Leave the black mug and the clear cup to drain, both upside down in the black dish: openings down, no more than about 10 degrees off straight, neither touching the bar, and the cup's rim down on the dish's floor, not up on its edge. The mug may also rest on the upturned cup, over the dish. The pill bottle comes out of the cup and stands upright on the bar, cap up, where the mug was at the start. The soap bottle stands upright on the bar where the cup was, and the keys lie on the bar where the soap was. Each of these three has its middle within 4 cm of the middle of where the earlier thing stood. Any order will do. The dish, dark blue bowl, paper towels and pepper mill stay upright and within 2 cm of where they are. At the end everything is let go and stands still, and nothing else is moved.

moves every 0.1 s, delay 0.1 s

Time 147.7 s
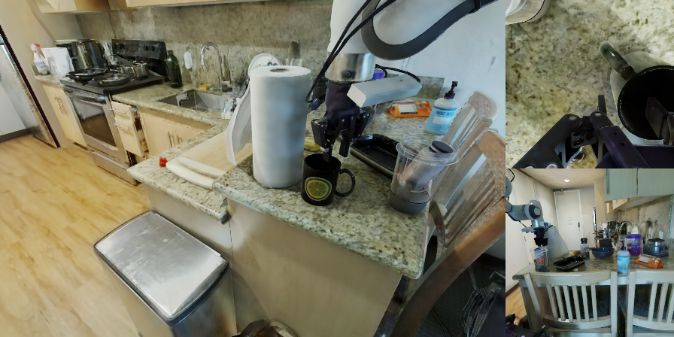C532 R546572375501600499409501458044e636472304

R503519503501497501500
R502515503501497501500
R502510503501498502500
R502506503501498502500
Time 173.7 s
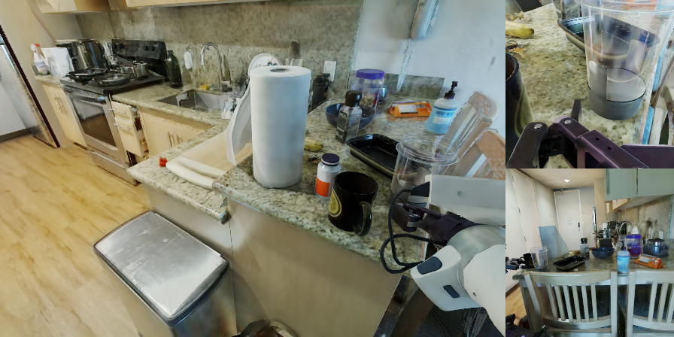C532 R584581348521530593597500478087e646468279

R501498506
R500498505
R500498505
R500498505
R501498504
R500498503
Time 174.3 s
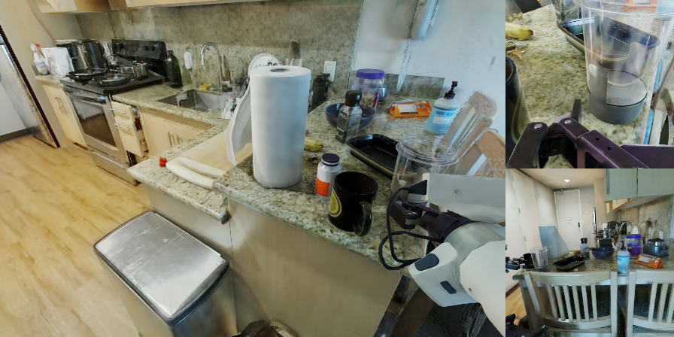C532 R584581349522529593597500477087e645468280

hold
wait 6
R500500502
R502501505
R504503512
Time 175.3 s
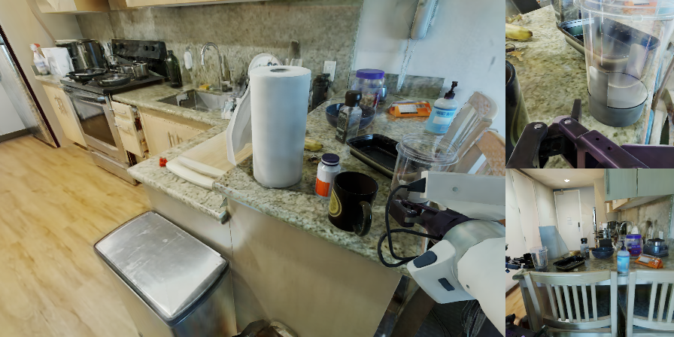C532 R584581350522529593597500477087e645468280

R507506519
R510509525
R513512528
R513514528
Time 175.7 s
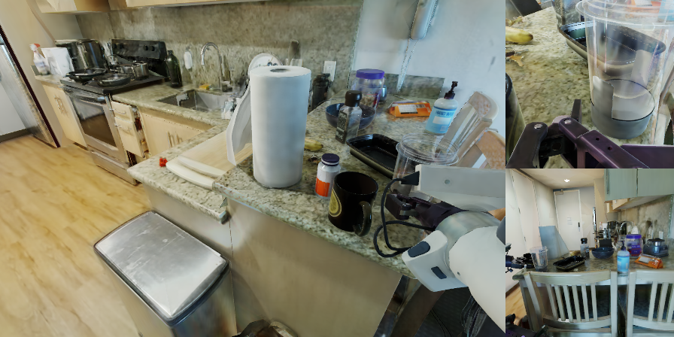C532 R585581356521529593598500478087e645468281

R512516526
R511517524
R510517522
R509517520
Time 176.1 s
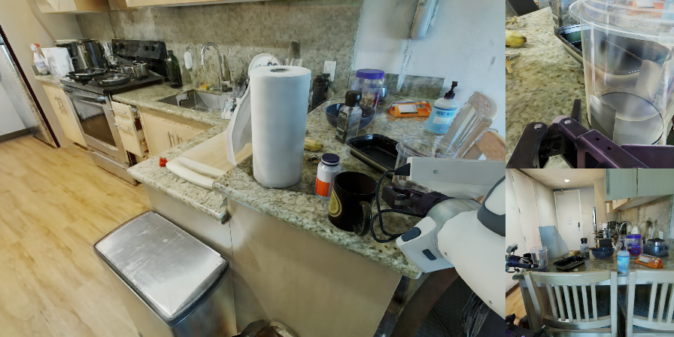C532 R587583365521529593598498478087e644468284

R508516517
R506515512
R505513508
R503511504
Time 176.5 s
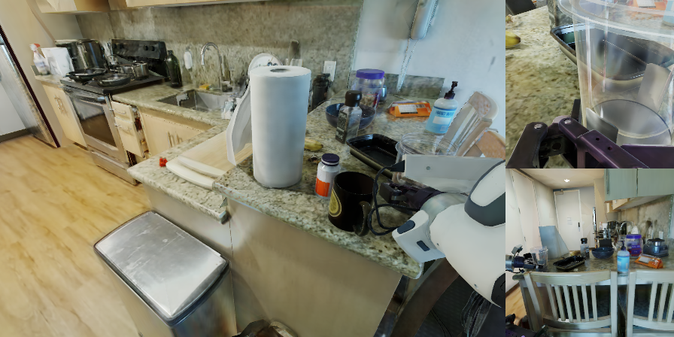C532 R589585369522529593598498478087e642469287

R502509502
R501508500500501502460
R501508498500501502460
R501508498500501502460
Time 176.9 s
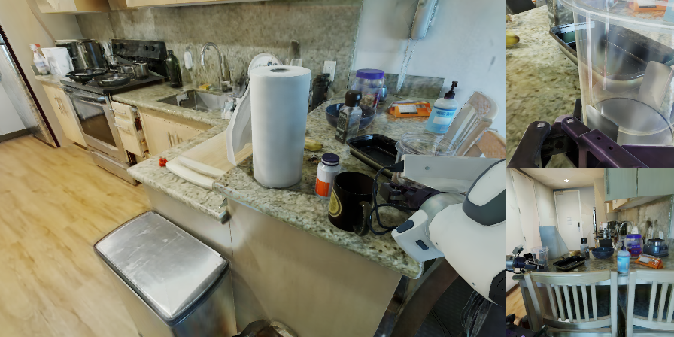C532 R589585370522529593598498478083e642469287

R501508498500501502460
R501508498500501502460
R501508498
R501504498
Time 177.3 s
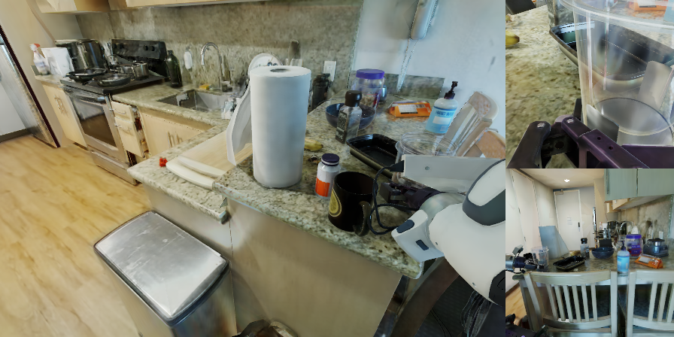C532 R589585370522529593598498478083e642469287

R501500498
R501490498
R501480498
R501471498
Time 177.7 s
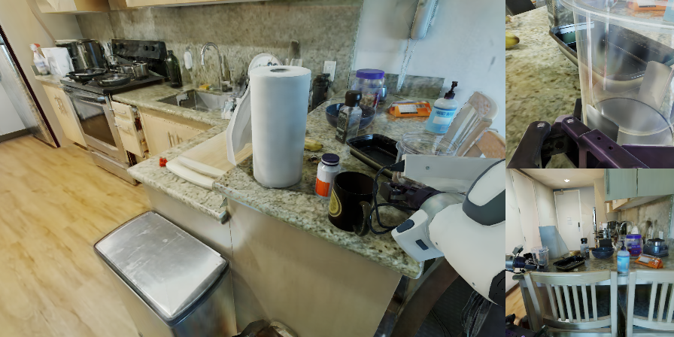C532 R589585370521529593598499478083e643469286

R501461498
R502460497
R503464496
R504473496
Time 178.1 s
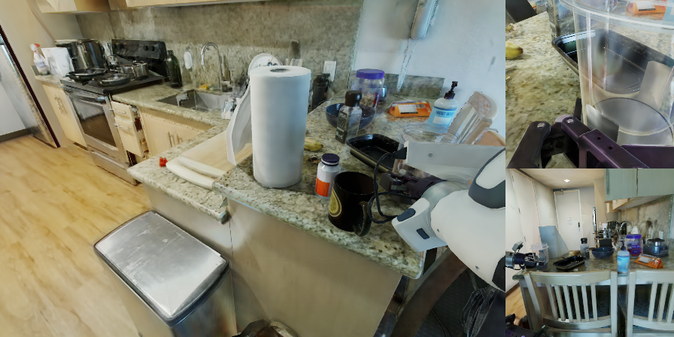C532 R588578370521529593597501477083e647468282

R506482496
R507488496
R507491496
R507492496
